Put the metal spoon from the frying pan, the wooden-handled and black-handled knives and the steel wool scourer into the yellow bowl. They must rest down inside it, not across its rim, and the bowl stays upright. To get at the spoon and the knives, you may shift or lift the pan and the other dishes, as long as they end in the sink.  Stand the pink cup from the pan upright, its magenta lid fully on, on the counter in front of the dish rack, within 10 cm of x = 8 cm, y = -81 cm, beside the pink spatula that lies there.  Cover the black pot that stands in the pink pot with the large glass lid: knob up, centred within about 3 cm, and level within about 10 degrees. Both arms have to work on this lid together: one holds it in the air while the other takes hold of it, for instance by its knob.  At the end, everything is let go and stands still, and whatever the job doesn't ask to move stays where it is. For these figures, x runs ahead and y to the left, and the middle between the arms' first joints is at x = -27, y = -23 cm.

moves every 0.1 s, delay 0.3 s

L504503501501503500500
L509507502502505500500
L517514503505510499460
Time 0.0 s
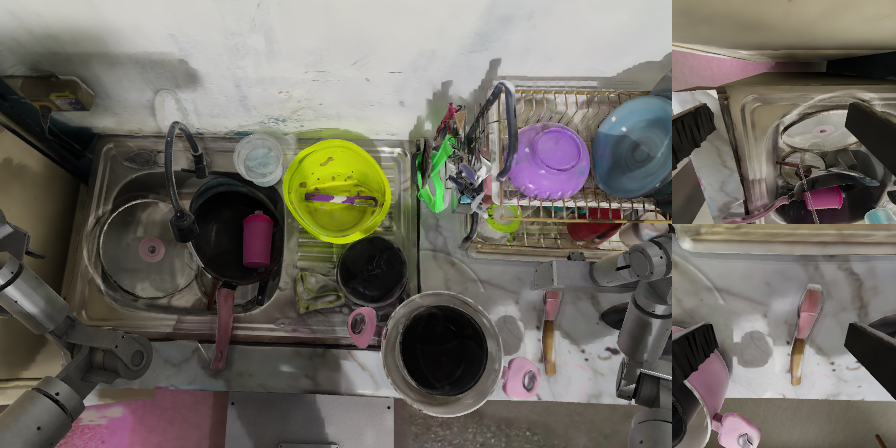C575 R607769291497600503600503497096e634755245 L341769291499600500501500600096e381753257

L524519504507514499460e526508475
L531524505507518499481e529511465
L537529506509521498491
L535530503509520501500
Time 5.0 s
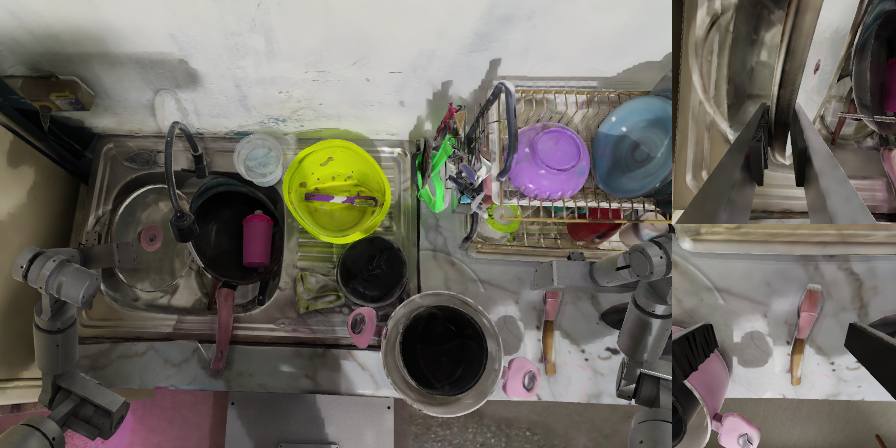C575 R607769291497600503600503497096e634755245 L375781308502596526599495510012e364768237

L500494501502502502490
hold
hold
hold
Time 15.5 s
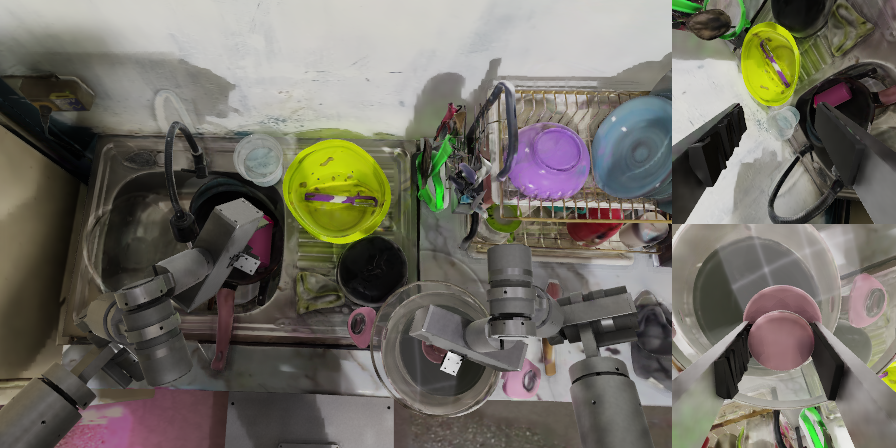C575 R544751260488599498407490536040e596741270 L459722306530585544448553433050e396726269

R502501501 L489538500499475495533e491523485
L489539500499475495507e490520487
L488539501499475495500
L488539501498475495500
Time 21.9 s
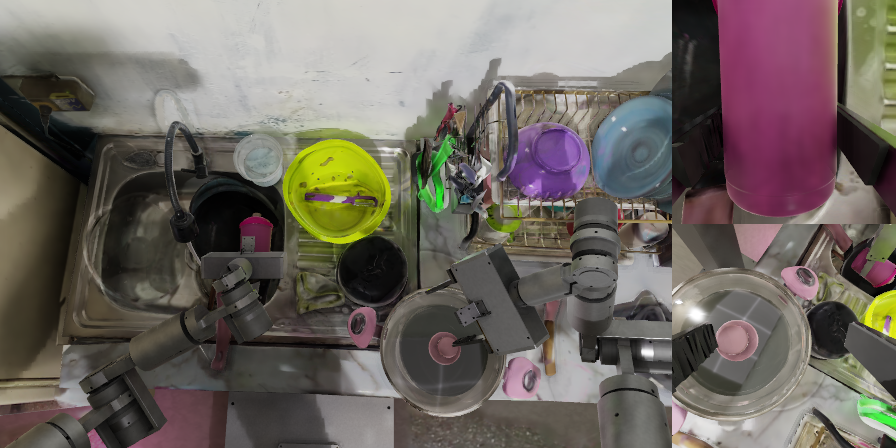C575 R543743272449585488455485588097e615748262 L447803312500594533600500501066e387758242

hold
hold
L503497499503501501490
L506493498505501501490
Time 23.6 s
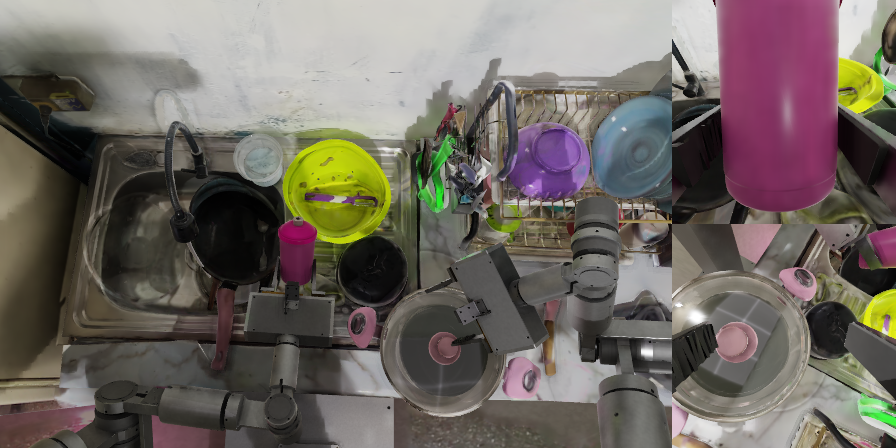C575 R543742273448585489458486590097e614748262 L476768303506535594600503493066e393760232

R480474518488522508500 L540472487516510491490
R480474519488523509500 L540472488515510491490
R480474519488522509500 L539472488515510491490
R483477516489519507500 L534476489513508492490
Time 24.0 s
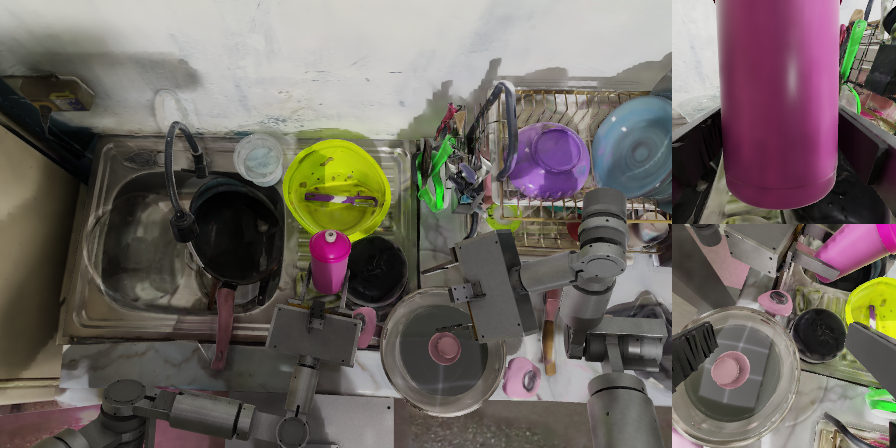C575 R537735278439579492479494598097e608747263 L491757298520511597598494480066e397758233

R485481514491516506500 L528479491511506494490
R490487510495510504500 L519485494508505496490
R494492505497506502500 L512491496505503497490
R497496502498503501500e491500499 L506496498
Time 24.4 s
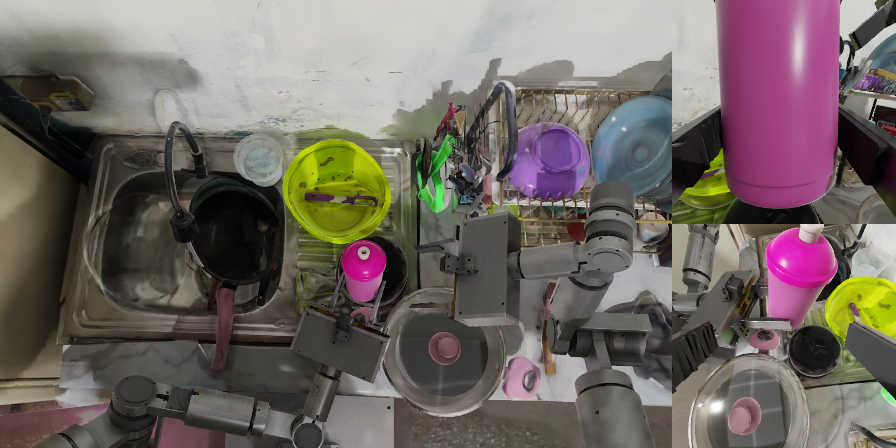C575 R528723287427569502517514598097e600746265 L509744292535483592592485463066e403753234

Re494501499
hold
hold
hold
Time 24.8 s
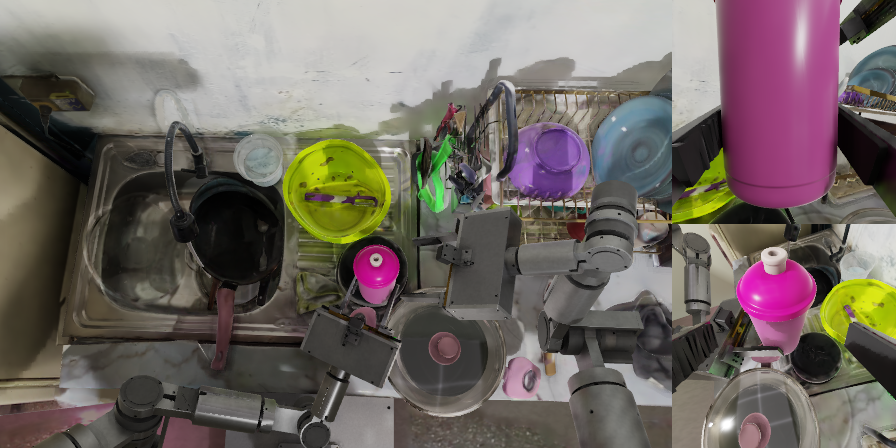C575 R526720290426567506524519595097e596745266 L514740290537476590590484459066e406751234

R495504499
R490508498
R484513498501500500500
R479518499
R478520499
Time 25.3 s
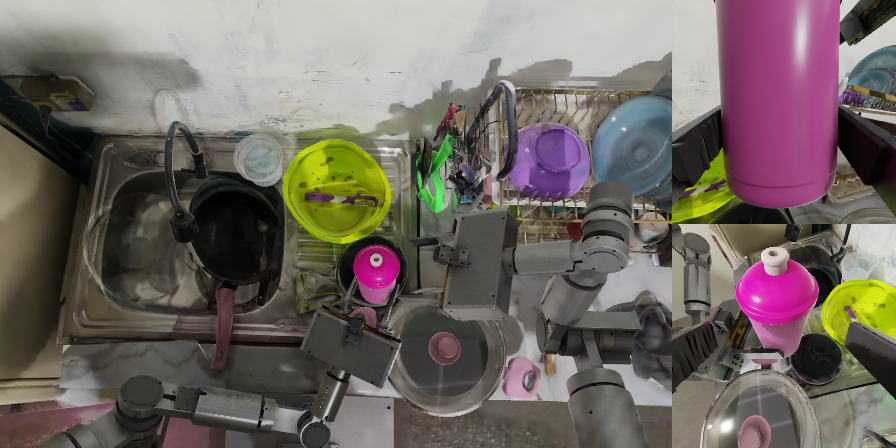C575 R525720290426567506524519595097e596745266 L514740290537476590590484459066e407751234

R478520500
R483516500
R488511500
R494505500500500499462
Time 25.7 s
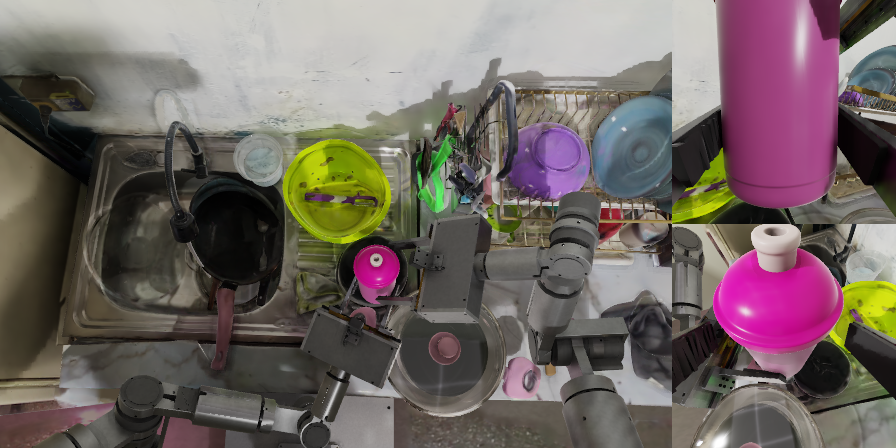C575 R516727290426566507524518595097e593750261 L514740290537476590590484459066e407751234

R499501499500500500462
R500500500500500500488
R500500500500500500492
R500500500500500500492
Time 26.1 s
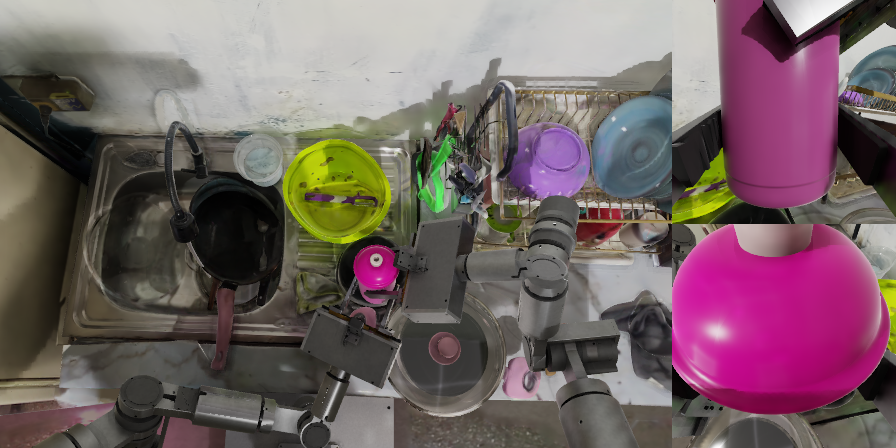C575 R511733290426567506524518595069e591753258 L514740290537476590590484459066e407751234

R500500500500500500492
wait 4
L500500500500500500532
L500500500500500500532
L500500500500500500518
hold
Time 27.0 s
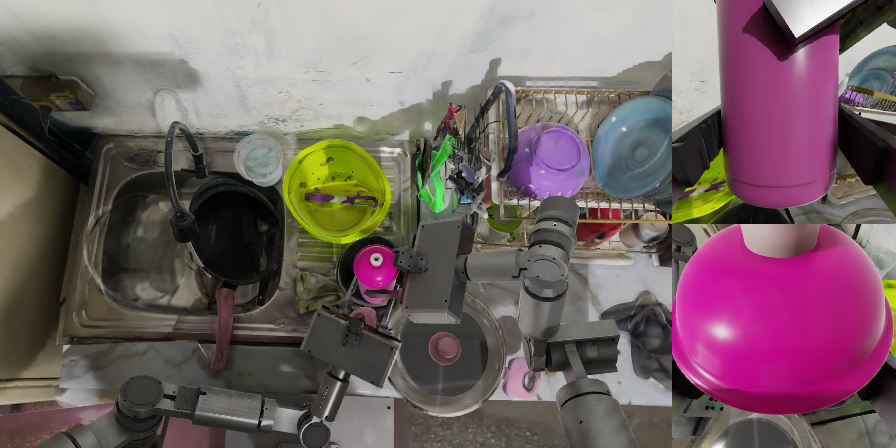C575 R511732290426567506524518595068e591753258 L514740290537476590590484459072e407750234

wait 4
L497502494
L495504487
R507500500501499499490 L489508480499499500500
R513500499501498497490 L484511475497499500500
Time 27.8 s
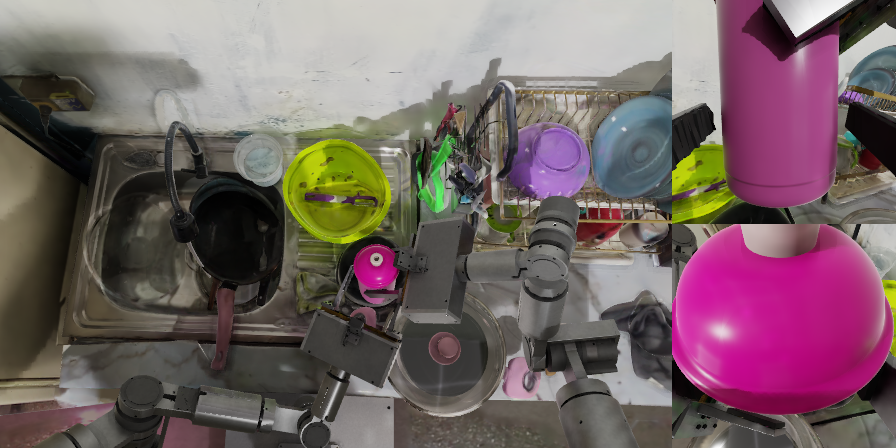C575 R511732290426567506524518595068e591753258 L514740290537476590590484459096e406751234

R526498497502497494490 L479516488493496499500
R537497496503496493490 L474519501489493498500
R547496496504495491490 L469523509485491497460
R555496495504494489490 L465526516482488496460
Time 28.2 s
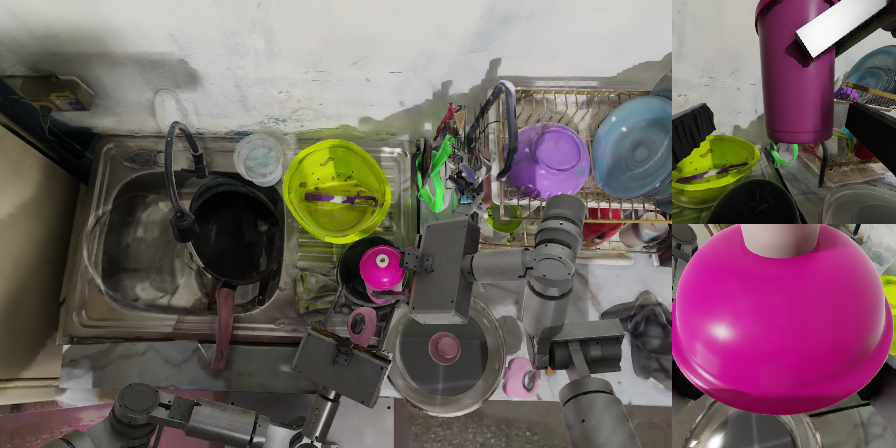C575 R516733289428570505522516596068e594751260 L508744282535479591590482461096e403755230

R557498496504494491490 L464526517481488497460
R559501495504495492490 L463526516481488497468
R558511494503497499490 L462527516482488496490
R556519495502498505490 L463527515482488496500
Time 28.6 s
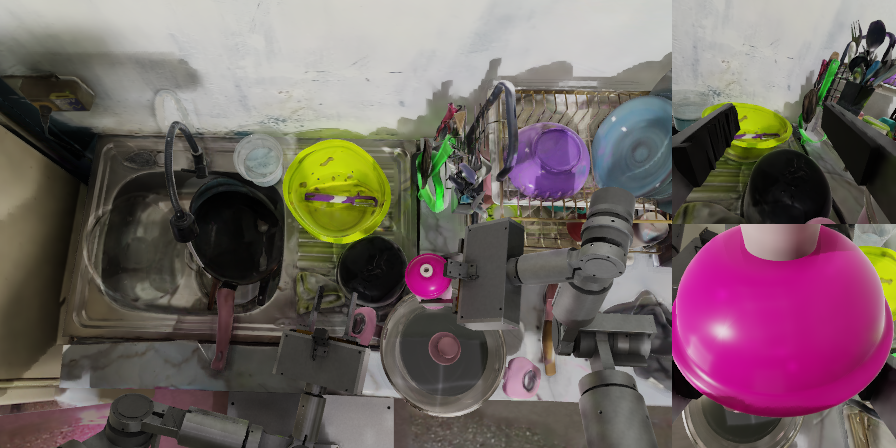C575 R538732286439579503515508598068e605747264 L493754287519501598594471482049e400759226

R555526493501500508490 L465525511484488497500
R553529493500501511490 L468522507486489497500e496502503
R553530492499500510490 L468521504487490496500e494502504
R553530491500500510490 L467520504488490496500
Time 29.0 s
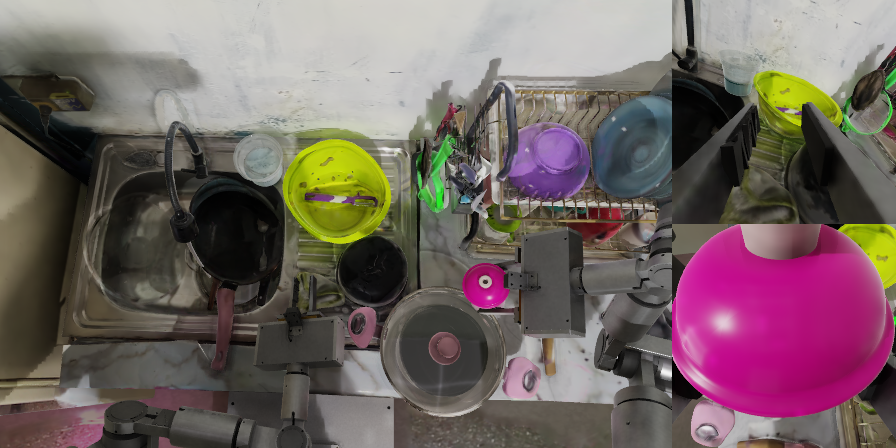C575 R563737283437578504510503599068e626750254 L476766294501529596593465509030e397761223

R553532489500500508490 L467522503487489497500
R552534487499500506490 L467522502487489497500
R551534485500500505490 L467522501488489497500
R550535483501499503490 L467522501488489497500
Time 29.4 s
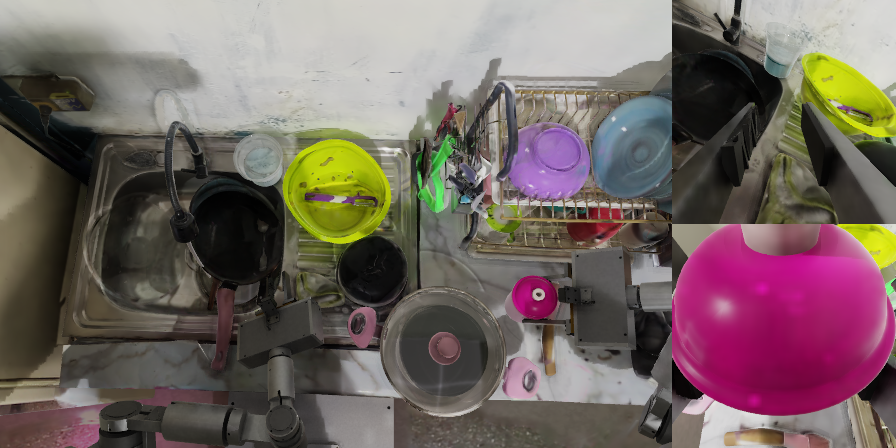C575 R586750279425566505509503600068e646758224 L462776296488548587588465532030e395763223

R549534483501499502490 L467521502488489497500e491502508
R549534482501499502490 L467521502488489497500e490501511
R542530485 L467520503488489497500
R535524488500499502490 L467521502488489497500
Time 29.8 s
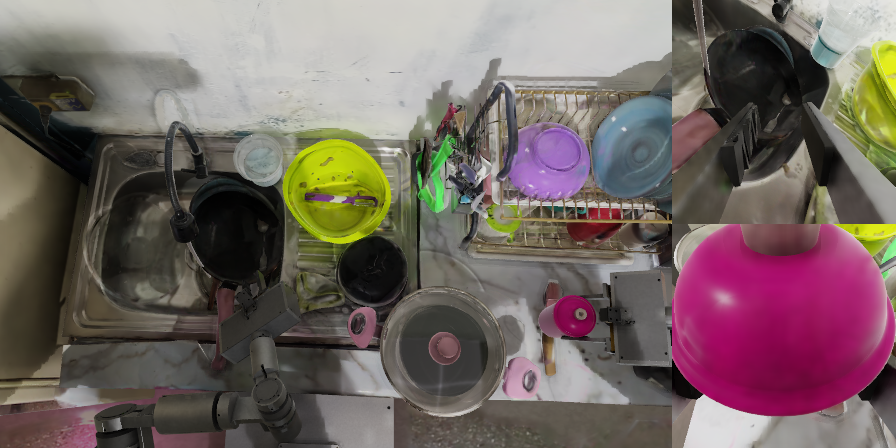C575 R606763274421561505507502600068e654759204 L449785297478563575581469550030e393764223

R524516491 L470520502489490497500
R515510495 L472518502489491497500
R507505498 L480512501492493498500
L487508501496496499500
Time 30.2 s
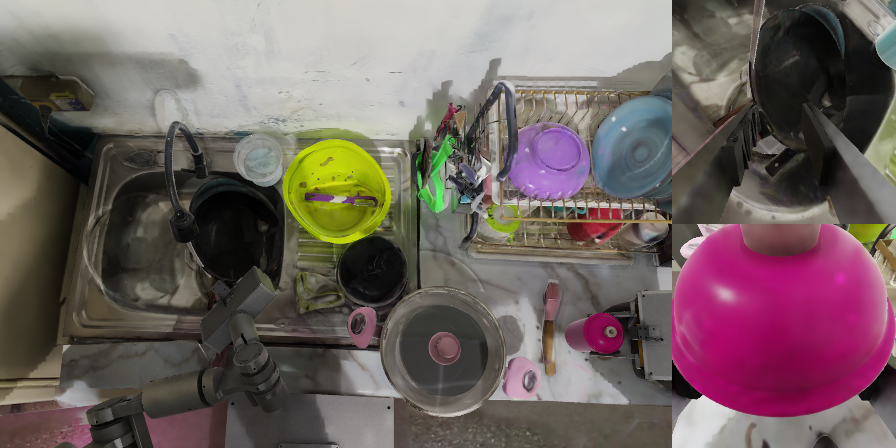C575 R625776266419559504505500600068e660756193 L432795298469578554568479570030e388765226

L494504501e494500507
Le496499506
hold
hold
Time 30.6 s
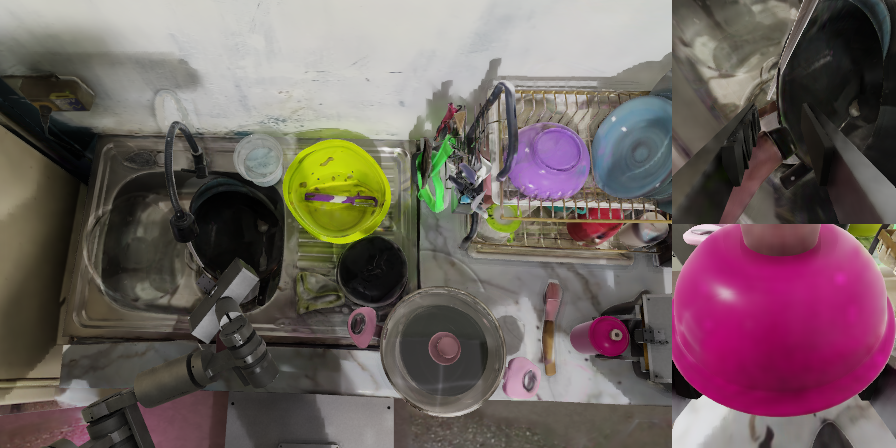C575 R628778266419559504505500600068e661755192 L425800298467584543561485578030e386766228

hold
R500507499 L498505502
R500513499499500500490 L496510504
R500515499498500500490 L493515507
R500516499498500500490 L492519509
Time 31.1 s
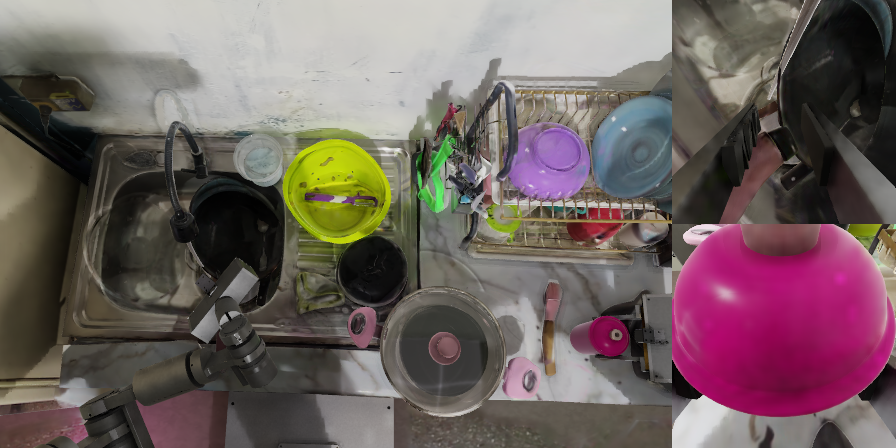C575 R628779265419559504505500600068e660755192 L424801298467584543561484578030e385766229

R499511499 L491520509500500499500
R499505499 L491520509
R500502500500500500530 L492516507
R500501500500500500530 L494512505500500499500
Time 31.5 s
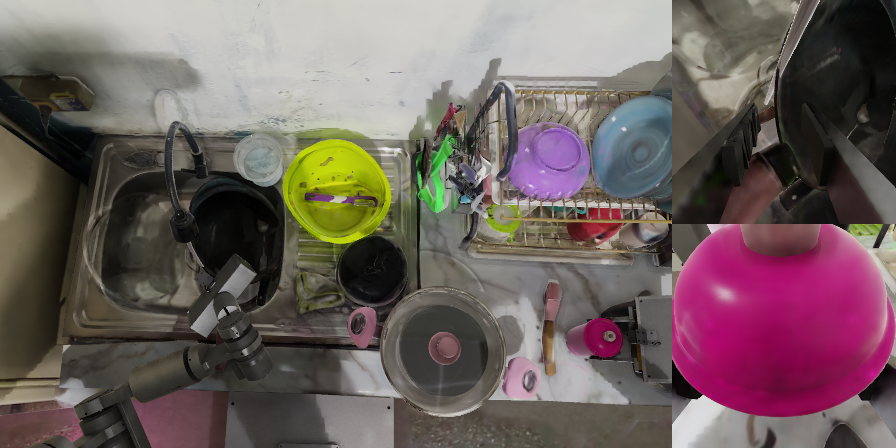C575 R628785265419559503505503600068e660756191 L422808302467584543561484577030e382767229

R500500500500500500508 L497507502501500499471
L499502500500500500471
hold
hold
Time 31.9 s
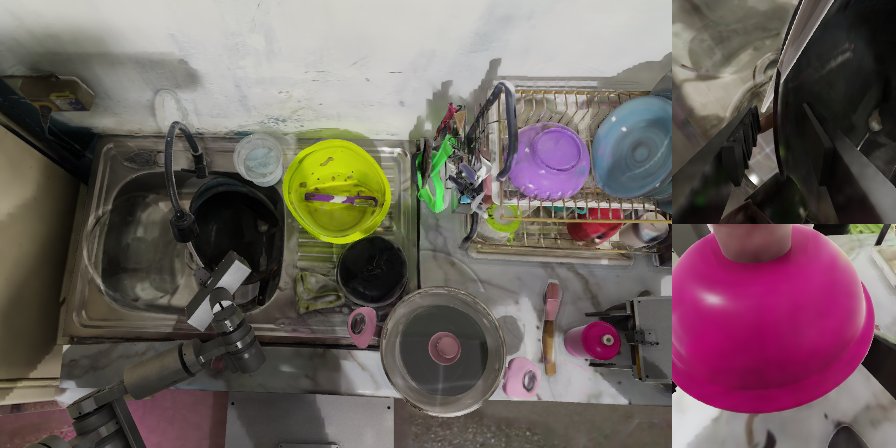C575 R628786265419559503505503600097e659756191 L419814305469584544561483577016e378768229

hold
hold
hold
hold
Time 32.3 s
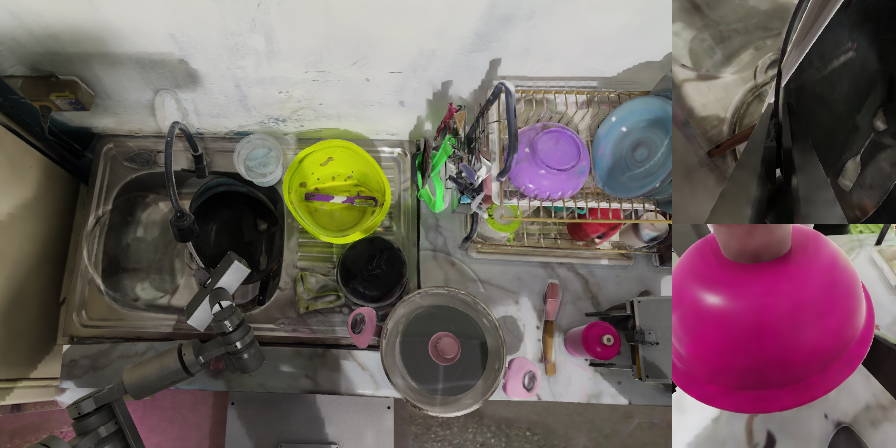C575 R628786265419559503505503600097e660756191 L419814305468584543561483578003e378768229

R504497500
R509494500
R518487500 L500495498
R525482500 L500490497
R526481500 L500484495
R526481500 L500478493
R519486501 L501477493
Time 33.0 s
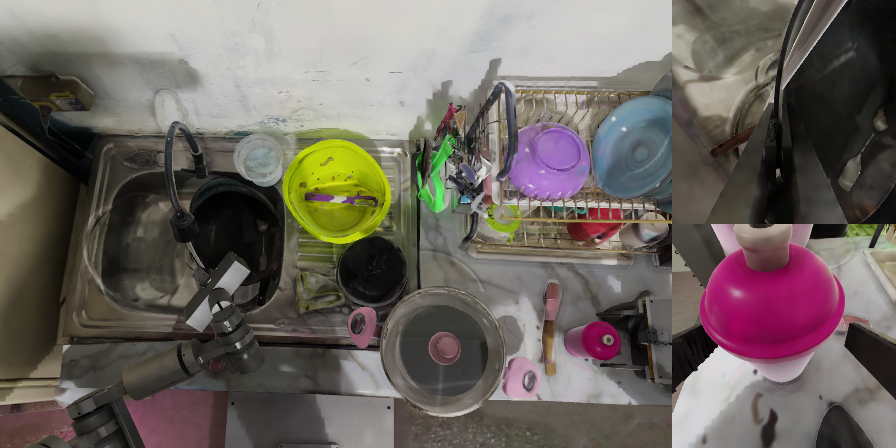C575 R634782265419559502505503600097e663753192 L419813304468585543561484577002e378768229

R512491501 L501477493
R506496500 L500482495
L500488497
L501494499
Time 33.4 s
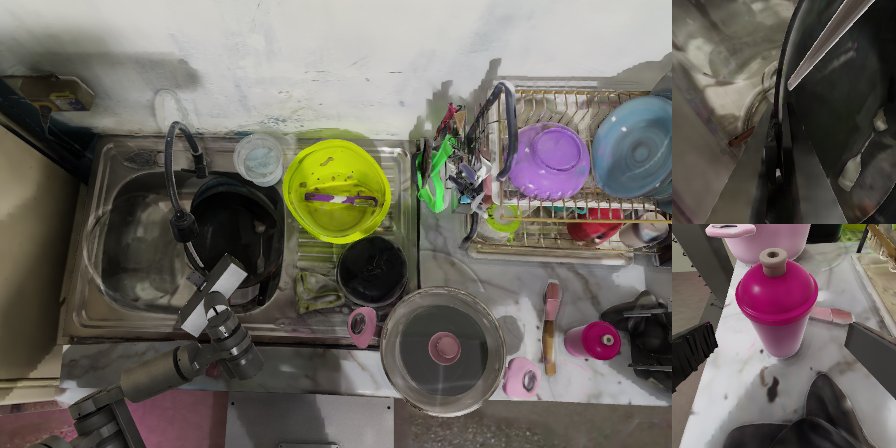C575 R643775264419559502505503600097e668748194 L419804301468585543561484577002e379768229

L501499500
hold
hold
L495495497501499500499
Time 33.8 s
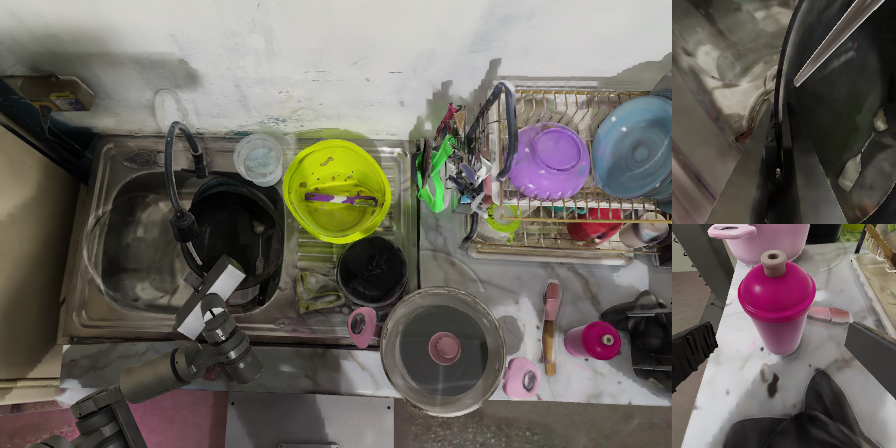C575 R644775265419559503505503600097e669747195 L419800300468585543561484577002e380767229

L491491493
L481485487503498501499
L472480483504497501499
L460483485503496501499
L449486488504495502499
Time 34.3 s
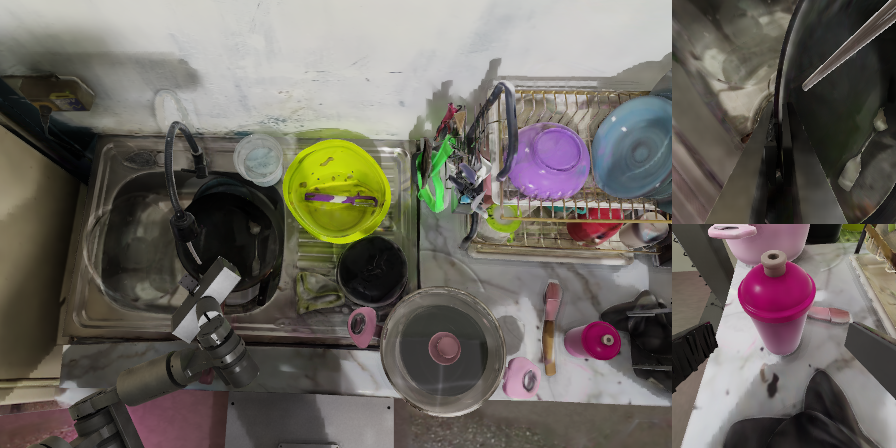C575 R644775265419559503505503600097e669747195 L415796297468584544560482578002e378768228

L445491491503493502499
L444494494503492502499
L446496496503493502499
L449498496502494502499e473506485
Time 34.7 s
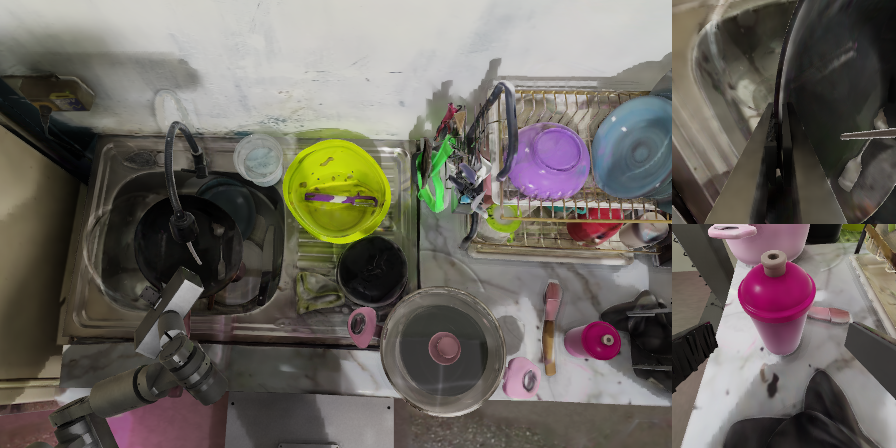C575 R644775265419559503505503600097e669747195 L399789292463581547557479580002e369771225

L462509499501496504499e481505483
L475521501499497505499
L486530505497498505499
L495538508496500506499
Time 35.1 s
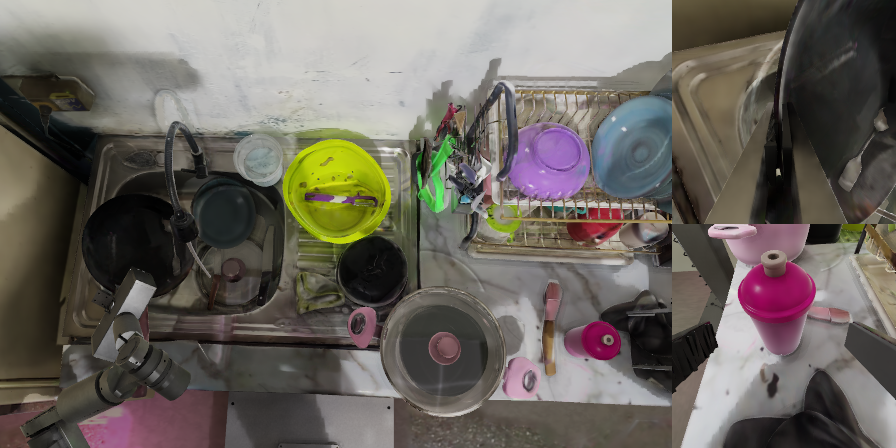C575 R644775265419559503505503600097e669747195 L374788290455577545548478585002e354774220

L503532510496501504499
L509525513496501501499
L511521515496500498499
L511519514496499496499
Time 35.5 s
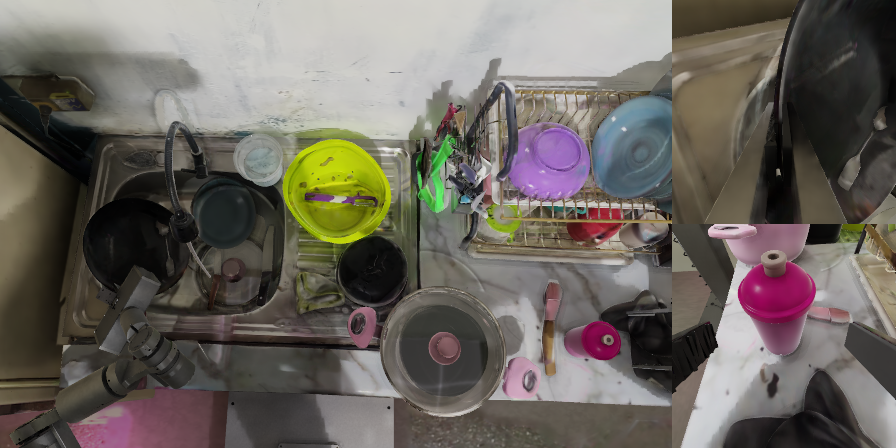C575 R644775265419559503505503600097e669747195 L369802293449575541549486586002e350775218

L509515510498498492499e507501499
L506512506499498489499e501502493
L504512504499498489499
L504511505499497488499
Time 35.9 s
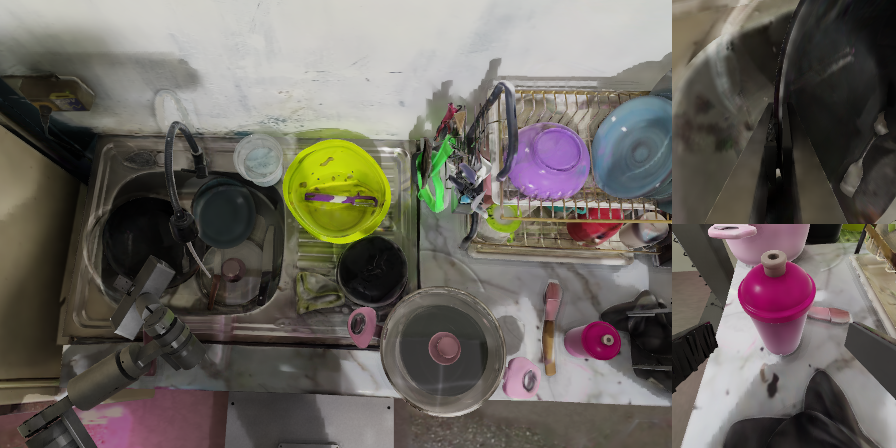C575 R644775265419559503505503600097e669747195 L374811299452580537549489587002e353774221

L503510504499497489499
L503509503500498491499
L503507501500498492499
L502505500499498493499
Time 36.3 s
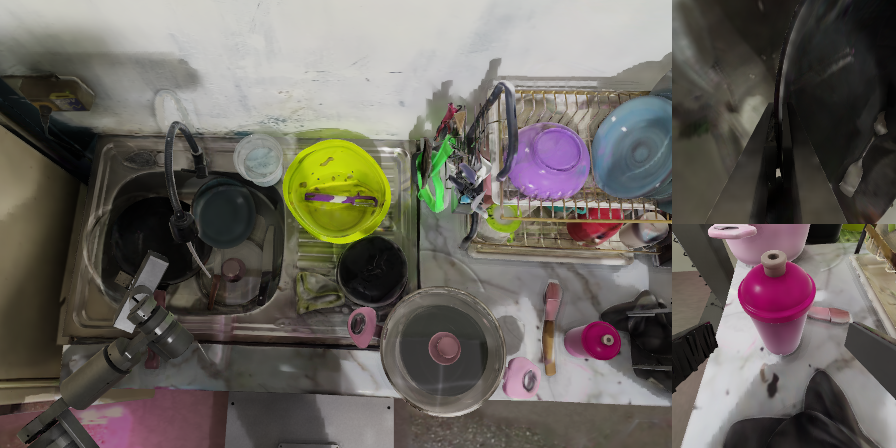C575 R644775265419559503505503600097e669747195 L377817301466588534543483588002e353775219

L502504501500498493499
L502504501500498493499
L501504500499498493499
L502504500500498493499
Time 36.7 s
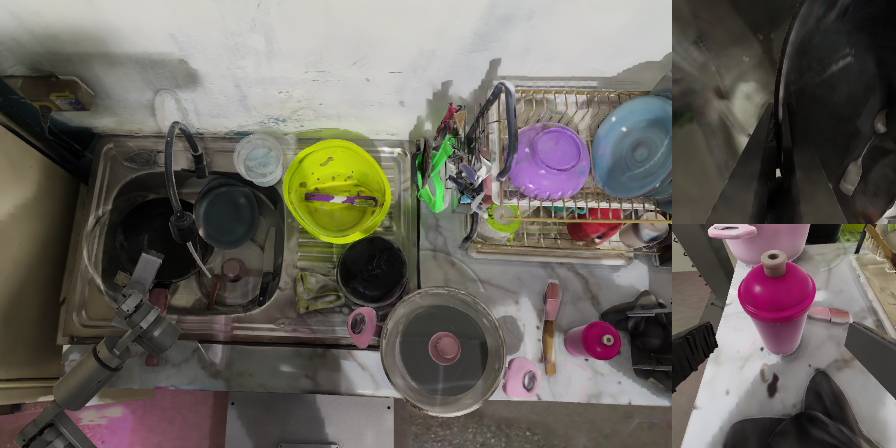C575 R644775265419559503505503600097e669747195 L378819302477592532538478590002e351776217

L502504500500498493499
L502504500499498493499
L501504501500498494499
L501504501500498495499
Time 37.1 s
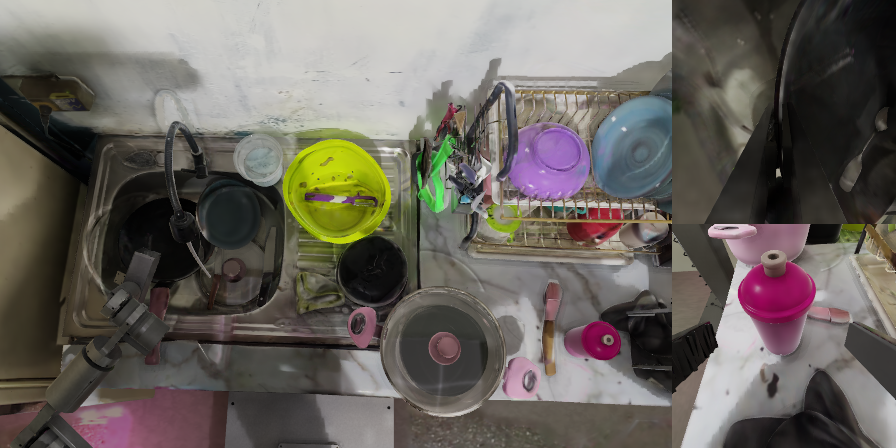C575 R644775265419559503505503600097e669747195 L379821302486594531534475591002e350776214

L501502500500498497529
L500500500500499499529
L499500499500500500508
hold
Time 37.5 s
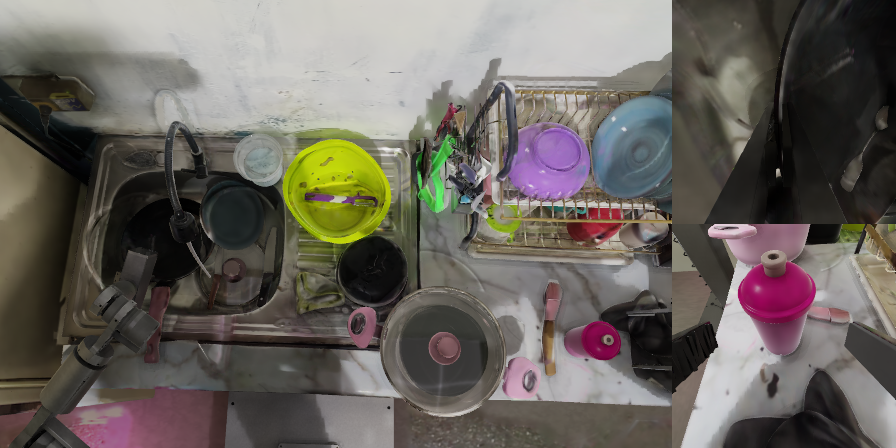C575 R644775265419559503505503600097e669747195 L380823302493595530529473592012e349777213

hold
hold
hold
hold
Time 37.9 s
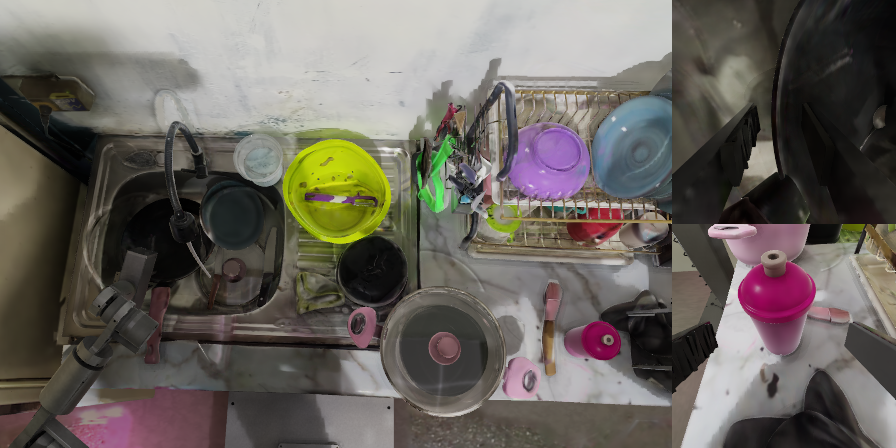C575 R644775265419559503505503600097e669747195 L380823302494595530528472592030e349777213

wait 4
L501494499
L501488497
L502477494
L502469493500501500500
L500472506499505501500
L497476517498508501500
L493475529497511501540
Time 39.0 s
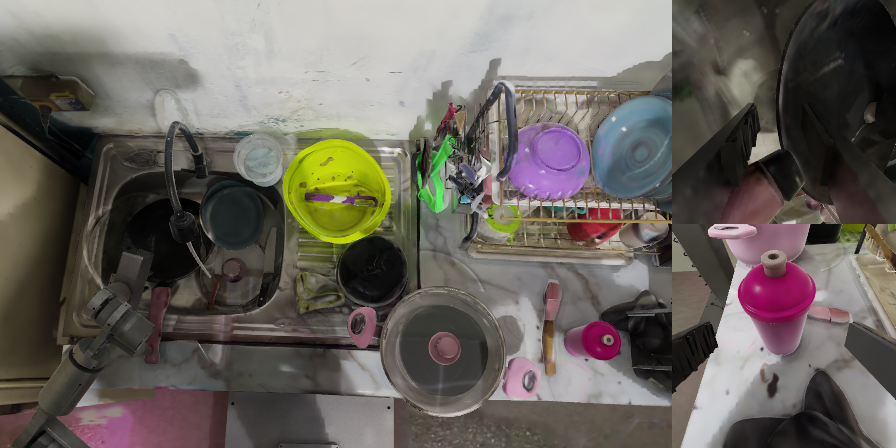C575 R644775265419559503505503600097e669747195 L380817300493595530528473592030e349777213

L491473539496514502540e502484548
L490471544496514502530e503479551
L491471544496514502517
L491475549498514503500
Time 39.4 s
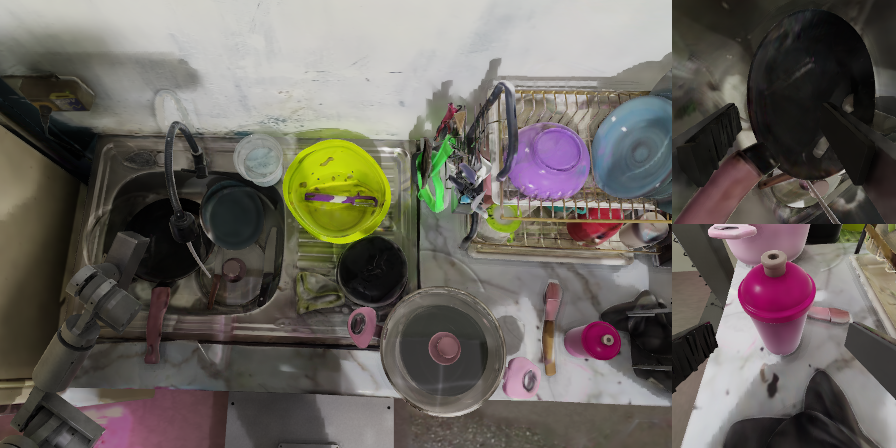C575 R644775265419559503505503600097e669747195 L378804309496596526543478587064e350772229

L493480552499514503500
L495487554499512504500
L496492556500511504500
L497492555500511504500
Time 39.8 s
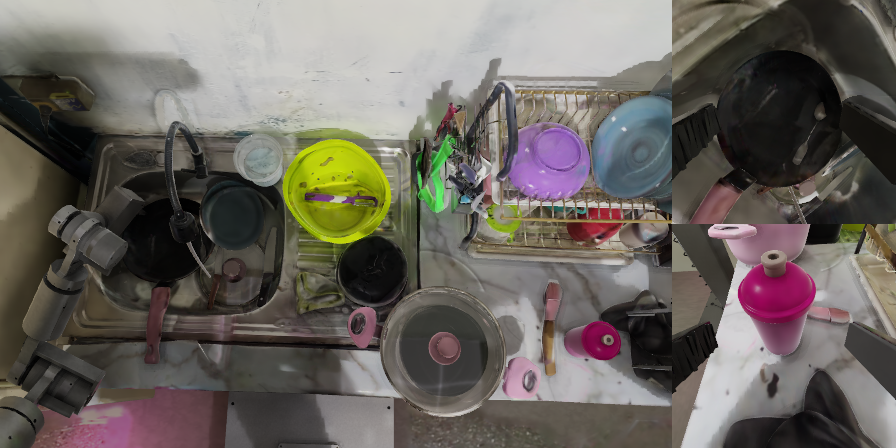C575 R644775265419559503505503600097e669747195 L375794327497597522561484578087e350763248

L497493555500511504500e515465534
L498494547501509504500e516468527
L500494538501507503500
L499496526500505502500
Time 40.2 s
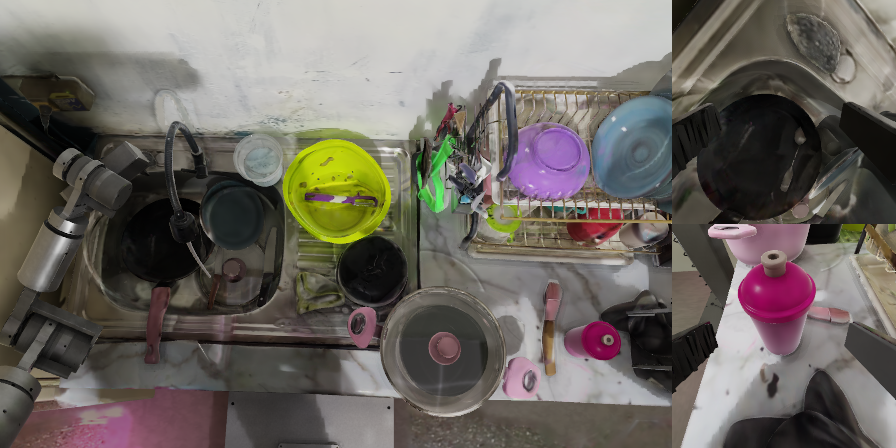C575 R644775265419559503505503600097e669747195 L374790354495597522577490563087e352747267

L499497515500503501500
L500498507
hold
hold
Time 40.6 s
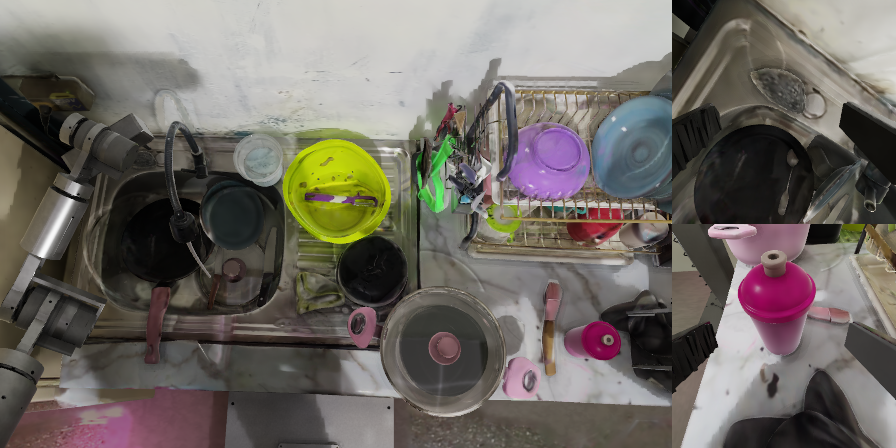C575 R644775265419559503505503600097e669747195 L373789368493597523583492555087e356736276

hold
L500507501
L499515502499499499500
L497526503498497498500
L496535505498496498500
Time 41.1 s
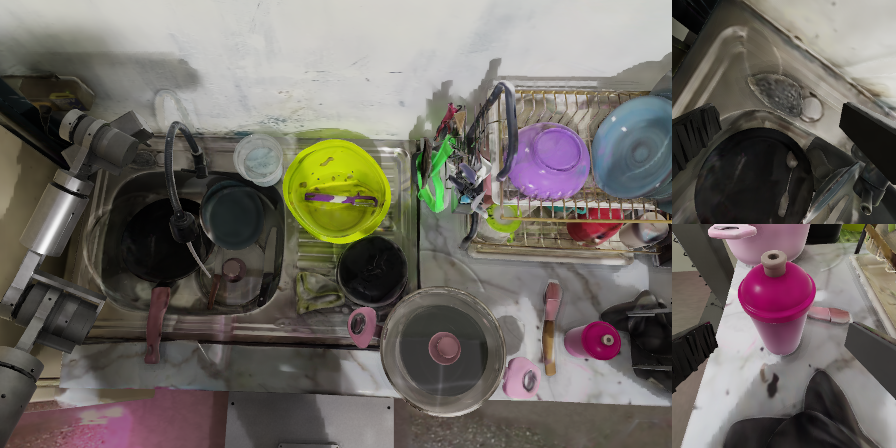C575 R644775265419559503505503600097e669747195 L373789370494597524584492554087e357734277

L497530504
L499523503
L500515502
L500508501
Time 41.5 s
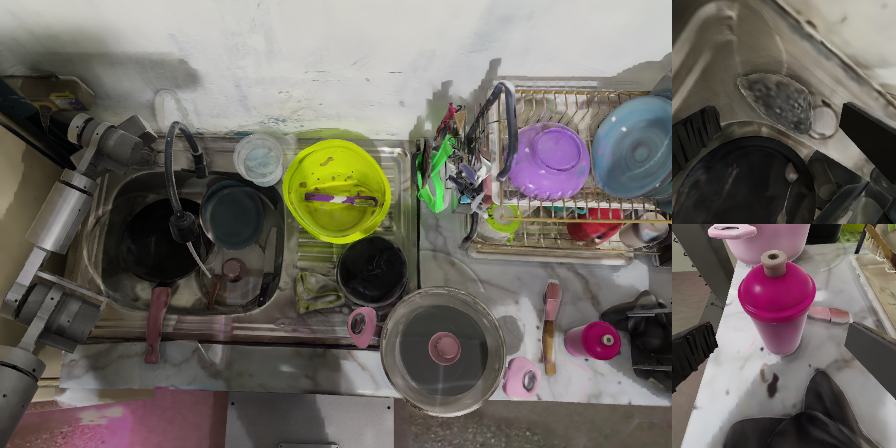C575 R644775265419559503505503600097e669747195 L372801372495598521581492557087e359734277

L499506501
L500504501
L500501501500500500460
L500500500500500500460
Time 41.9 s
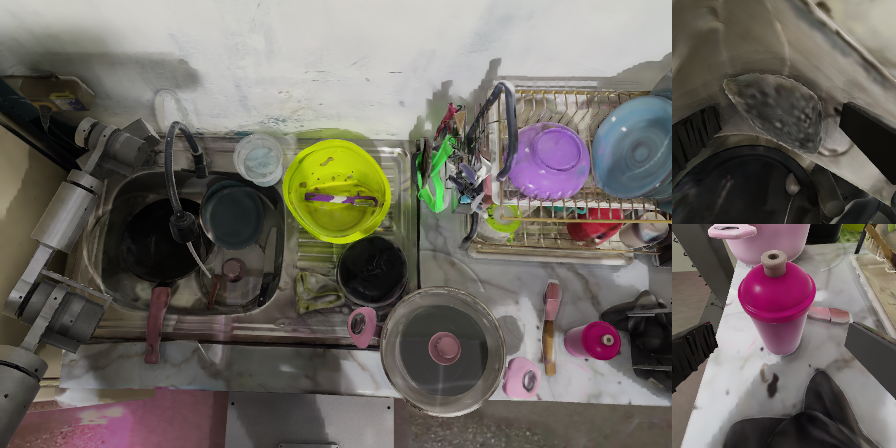C575 R644775265419559503505503600097e669747195 L372807373495598521581492558087e360733278

L500500500500500500460
L500500500500500500460
L500500500500500500470
L500500500500500500484
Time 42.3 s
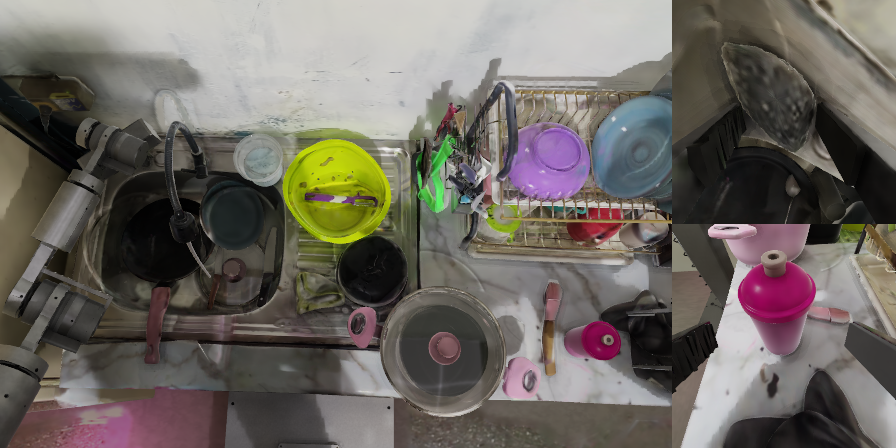C575 R644775265419559503505503600097e669747195 L372808373495598521581492558041e360733278

L500500500500500500488
L500500500500500500488
L500500500500500500488
L501494495
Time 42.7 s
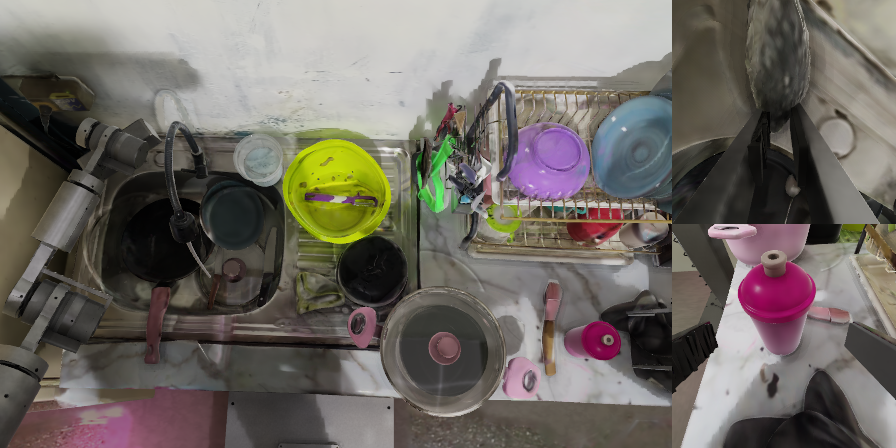C575 R644775265419559503505503600097e669747195 L372808373495598521581492558013e360733278

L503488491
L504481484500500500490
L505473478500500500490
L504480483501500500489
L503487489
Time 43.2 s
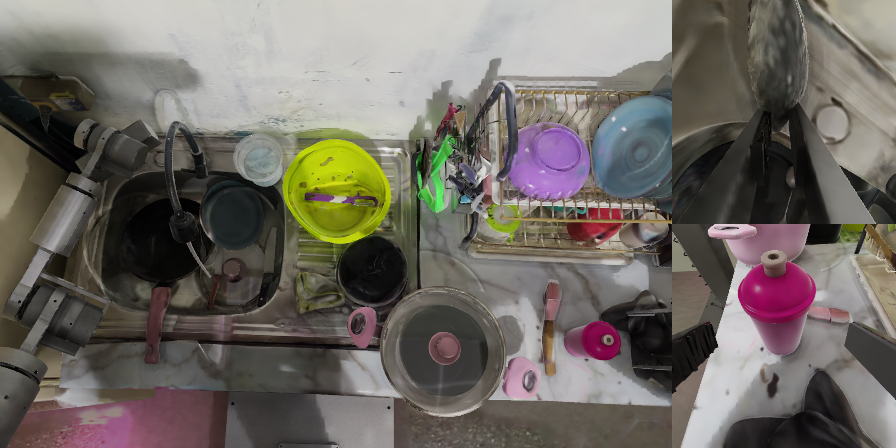C575 R644775265419559503505503600097e669747195 L373803370495598521581492557012e359736276

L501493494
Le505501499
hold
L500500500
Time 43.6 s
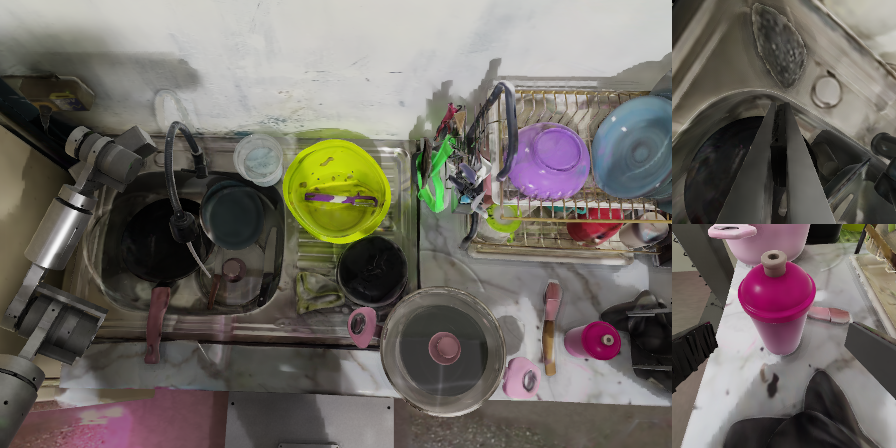C575 R644775265419559503505503600097e669747195 L374795363495598522582492557000e356741272

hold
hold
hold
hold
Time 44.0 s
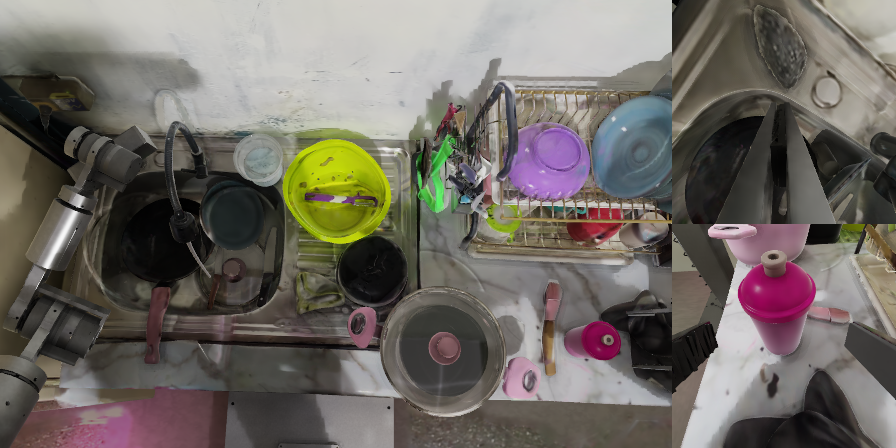C575 R644775265419559503505503600097e669747195 L374795363495597522581491557000e356741272

L497497504501500501500
L495494508502501503500
L492489514503502505540
L489486519503503505540
L491488515502502504540
L494491510502501503534
L497496505501501501516
